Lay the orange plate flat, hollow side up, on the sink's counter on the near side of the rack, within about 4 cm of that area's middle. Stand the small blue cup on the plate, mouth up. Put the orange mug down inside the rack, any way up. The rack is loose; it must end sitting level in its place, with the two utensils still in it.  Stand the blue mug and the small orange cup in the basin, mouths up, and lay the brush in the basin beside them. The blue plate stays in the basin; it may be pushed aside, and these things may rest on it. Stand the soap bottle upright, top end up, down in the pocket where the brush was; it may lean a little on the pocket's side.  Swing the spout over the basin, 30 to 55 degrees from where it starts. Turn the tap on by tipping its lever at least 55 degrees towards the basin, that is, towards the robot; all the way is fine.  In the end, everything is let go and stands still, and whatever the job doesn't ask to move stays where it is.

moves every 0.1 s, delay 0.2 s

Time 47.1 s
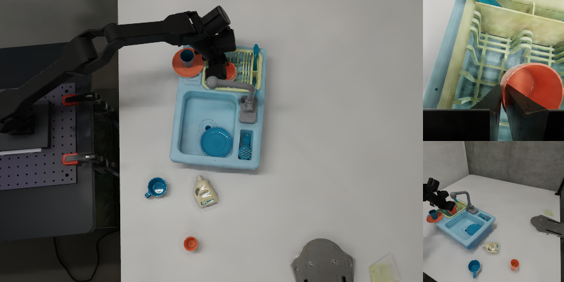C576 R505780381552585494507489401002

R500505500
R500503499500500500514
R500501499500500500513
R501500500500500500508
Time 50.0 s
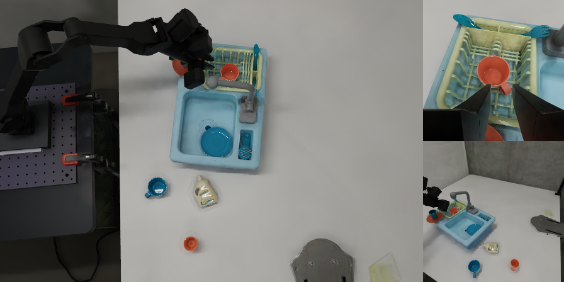C576 R493761372570572501505496400020

R494489493501500495500
R493489493502500495500
R493490493502500496500
R493489494502500495500
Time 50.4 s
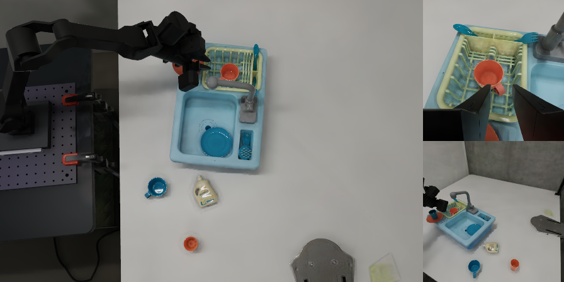C576 R491756370575567502505498400020

R494489493502500495500
R493489493502500495500
R493489494502500495500
R493490493501500495500
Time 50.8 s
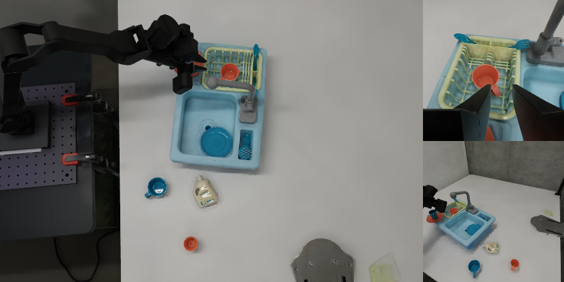C576 R488752367579561504505501400020

R494489493501500495500
R496494496
R499497499
hold
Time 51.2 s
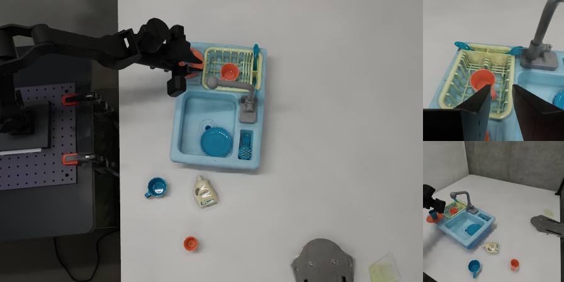C576 R486748364582556505504502400020

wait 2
R501502495499500501500
R502508479496500504500
R504516457492500507500
R502524436489500510500
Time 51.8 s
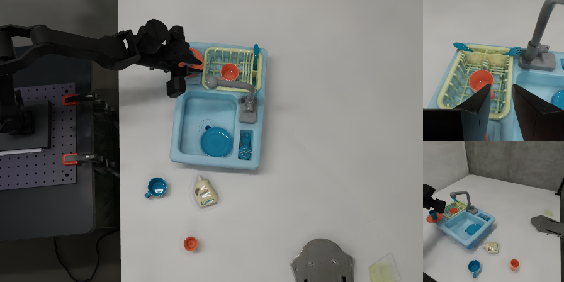C576 R486749361581558504505500400020

R497530421489500513500
R488535411489499516500
R478537405490498517500
R467537406493497517500
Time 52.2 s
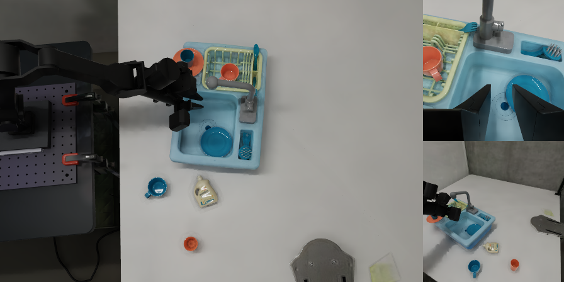C576 R485760331570571495506487401020

R458534411497497517500
R453530420499497515500
R451526432501497512500
R453521446503497509500
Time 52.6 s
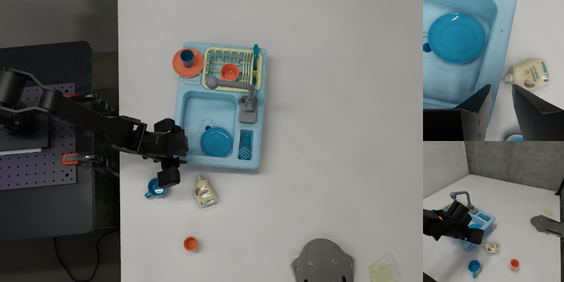C576 R469773295553585493513484402020

R457517459504498507500
R468512471504498505500
R480507484503499503500
R492503494
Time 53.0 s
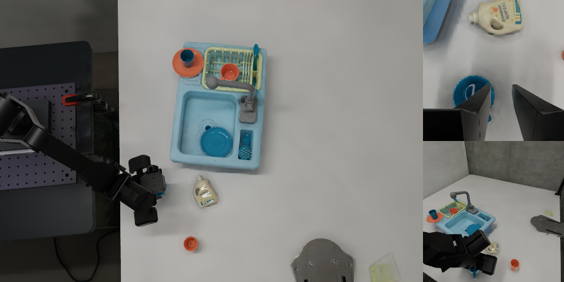C576 R452780277544590499518490402020

hold
hold
hold
hold
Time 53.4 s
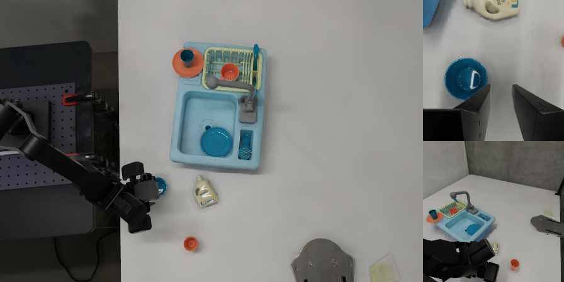C576 R450780276543590500518492402020

R501505503503500506500
R502510505507500513500
R503511505509501517500
R502511505509501517500
R502511503506501512500
R502512504504500508500
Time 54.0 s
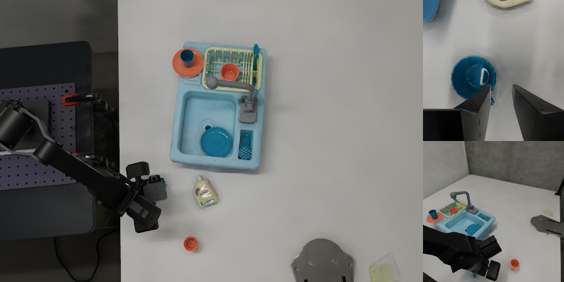C576 R451785278524596511518506402020

R503513503502500504500
R503513502
R502508500
R502507500
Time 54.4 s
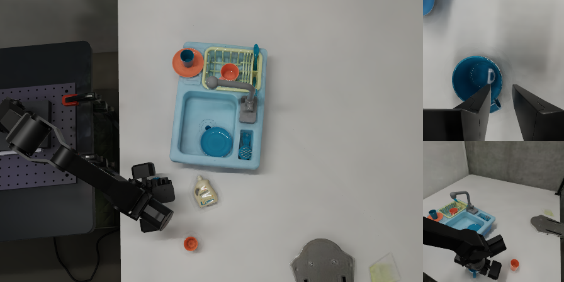C576 R452790280517597514518511402020

R502508500
R501508501
R502506501
R502506500
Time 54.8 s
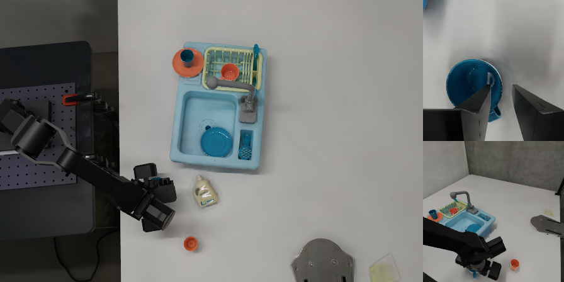C576 R452793280517597514518511402020

R501505500
R502503500
R501503501
R501502500499500499495
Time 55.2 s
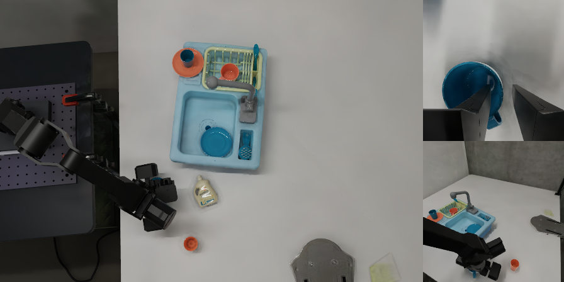C576 R453794280517597514517511402020

R500501500500500500495
R500500499500500500493
R500499499500500500493
R500500500500500500495
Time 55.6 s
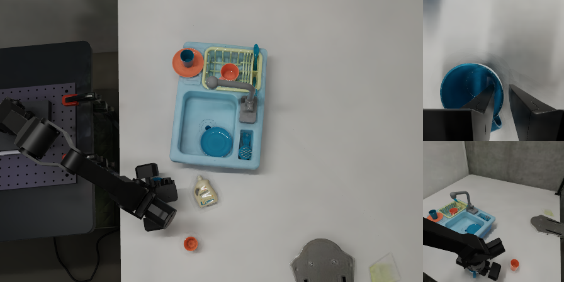C576 R453795280517598514518511402008

hold
hold
hold
hold
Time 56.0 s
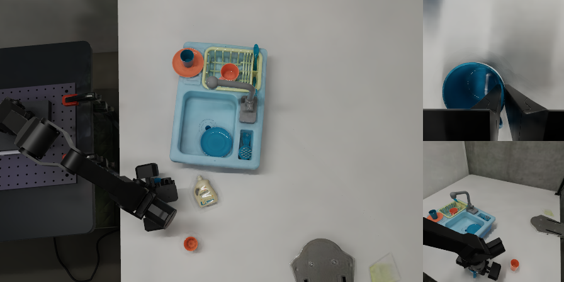C576 R453795280517597514518511402002

R500496500
R500492500
R500489500
R500489500
R500490501
R500489500
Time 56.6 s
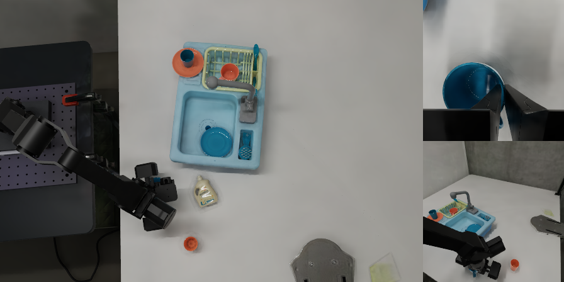C576 R453792280517597514518511402002

R500494500
R500497500
hold
hold
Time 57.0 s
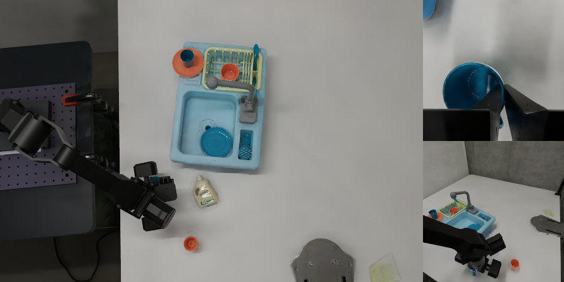C576 R453789280517597514518511402002

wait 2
R508492502499501499500
R529467509498503495500
R549439521497506491500
R556421533498507488500
R547423536499507488500
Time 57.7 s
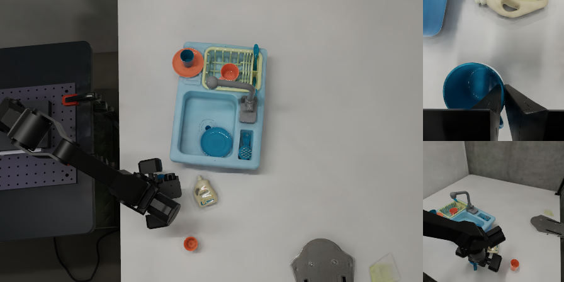C576 R463777284524597511514507401002

R528447528500504492500
R511478512500502497500
R502496502
hold
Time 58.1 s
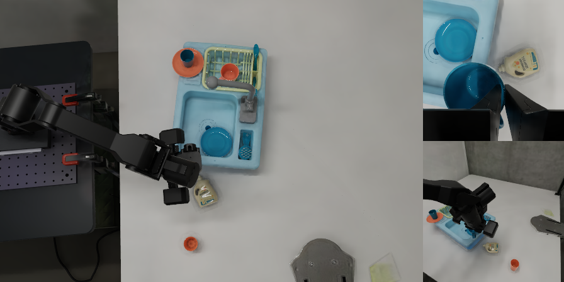C576 R477755294535593508509505401002

hold
hold
R504507510501500501500
R513521535503502505500
R519539564505504509500
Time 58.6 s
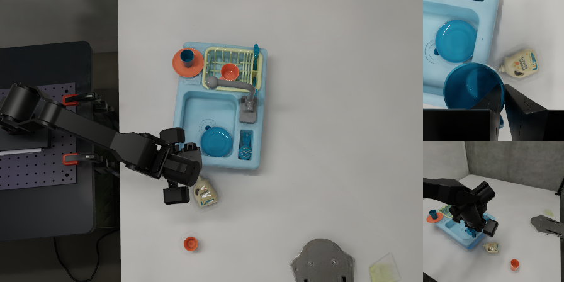C576 R477756295535593507508505400002

R518548581505506511500
R511546577503505510500
R505532552501504507500
R501514521500502503500
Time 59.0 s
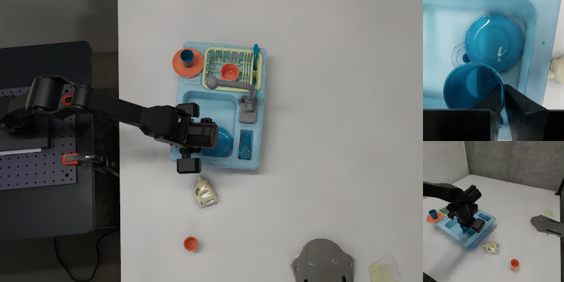C576 R483773324522597511500511401002

R501502502
hold
hold
hold
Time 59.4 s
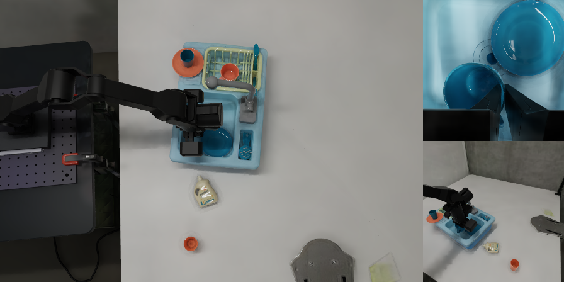C576 R483777328520598510498511401002

hold
R501504501501500498500
R500510500503500496500
R500513500503500497500
R500512500
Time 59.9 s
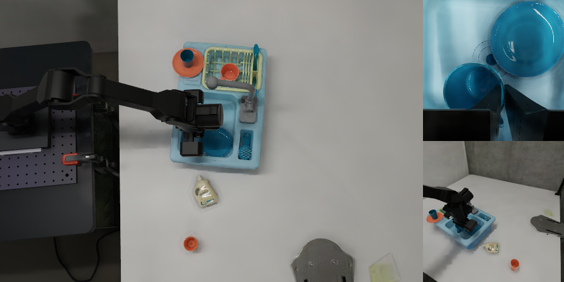C576 R483779329522597512499512401002

R500510500
R499510501
R500508501
R500507500
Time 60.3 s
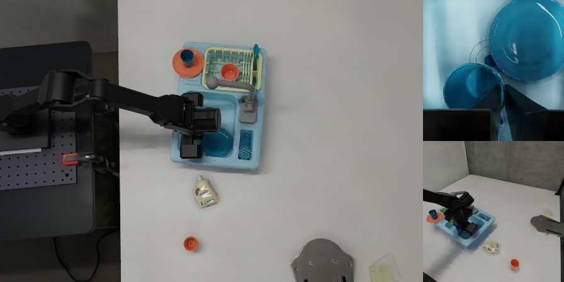C576 R483783328523596513499513401002

R499505500
R500504500
R500503501500500500513
R500501500500500499513
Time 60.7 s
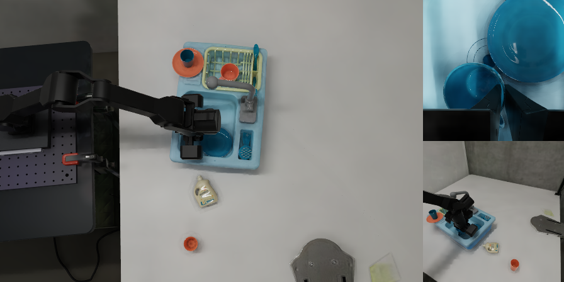C576 R483785328523596513499513401002

R499501500500500500509
hold
hold
hold
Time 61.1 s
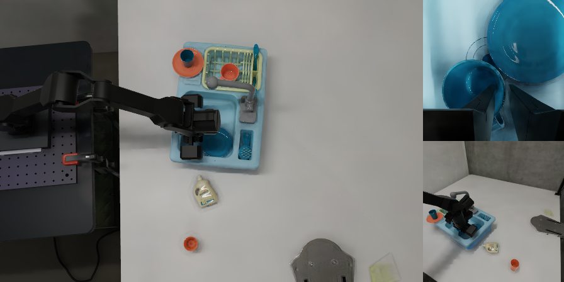C576 R483785329523596513499513401012

hold
R498495499
R497490499
R497488499
R497488499
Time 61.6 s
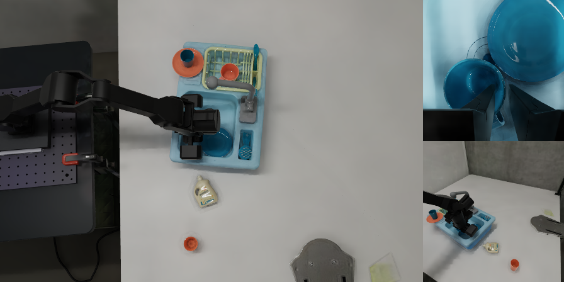C576 R482784329523596513499513401012

R497488498500500500508
R498487499500500500508
R499487498
R500488496
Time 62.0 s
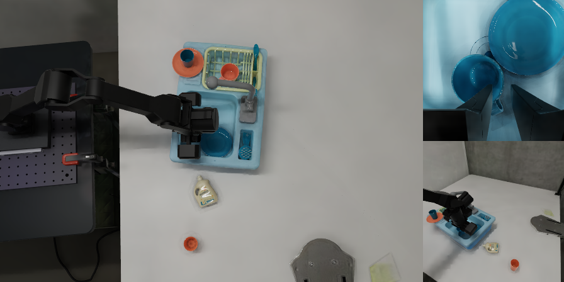C576 R481779328523596513498513401021

R500489495
R500488494
R499488494
R500488495
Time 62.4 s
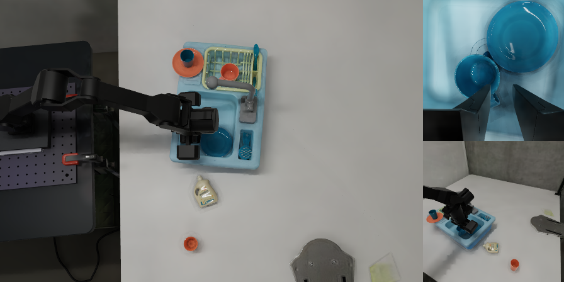C576 R481774326523596513498513401020

R500489495
R500489494
R500492496
R500497499
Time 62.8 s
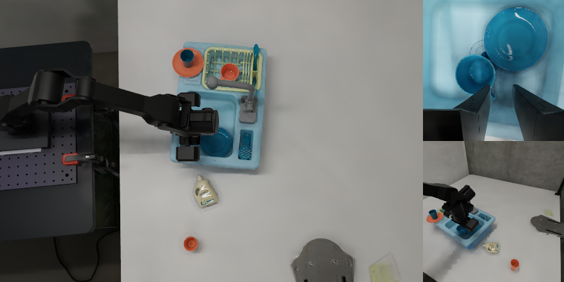C576 R481770324523596513498513401020

hold
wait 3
R502502491499500499500
R507506465496501498500
R511512429493502498500
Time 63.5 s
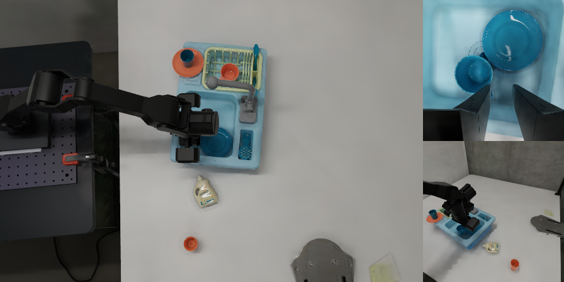C576 R482769323524596513499513401020

R509517399490502498500
R500519384489502498500
R488522380488503500500
R479521390489503501500
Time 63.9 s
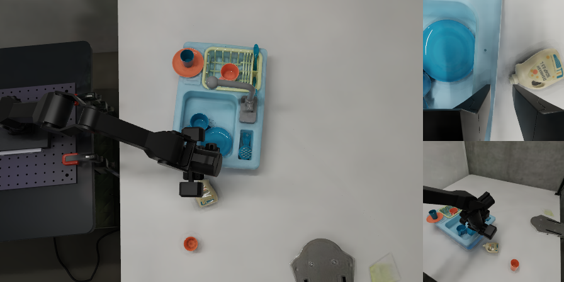C576 R484776287527596501497502400020

R475518411491502502500
R482511445494501501500
R493503478
R499500497
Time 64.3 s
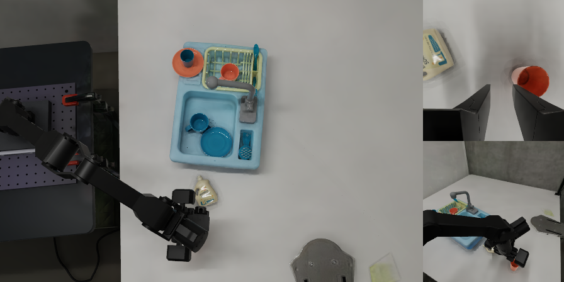C576 R475783251525596489494490401020

hold
hold
R500498499
R500498499
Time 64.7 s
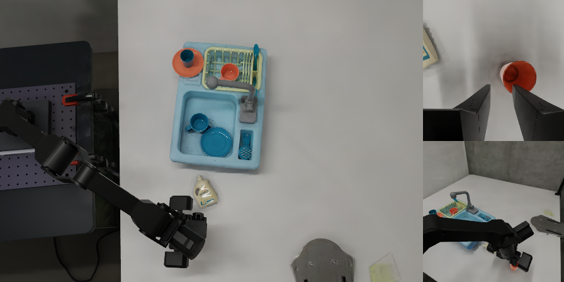C576 R475784251525596489494490401020

hold
hold
hold
R501505497
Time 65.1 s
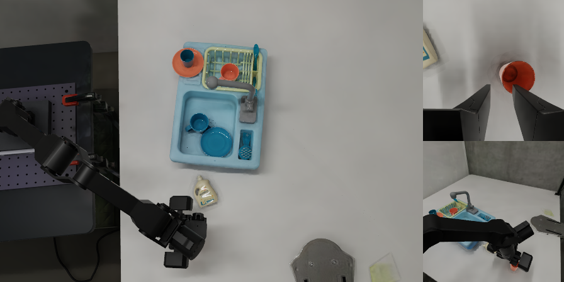C576 R475783251525596488494490401020

R503510497
R503513496
R503513497
R504512498
R504510498
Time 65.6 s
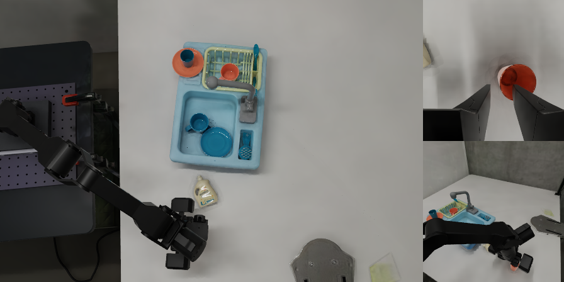C576 R477787250525596488494490401020

R503509499
R501508499
R501506499
R501504499
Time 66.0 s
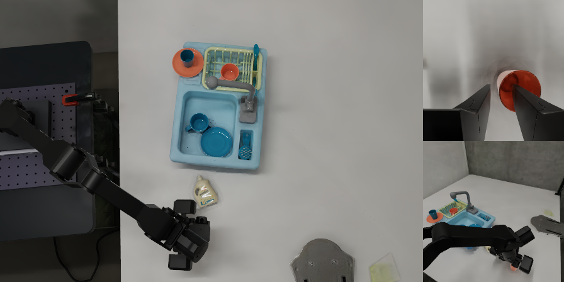C576 R477791249525596488494489401020

R501503500500500500495
R500502500500500500495
R500500500500500500492
R500501501501500500493
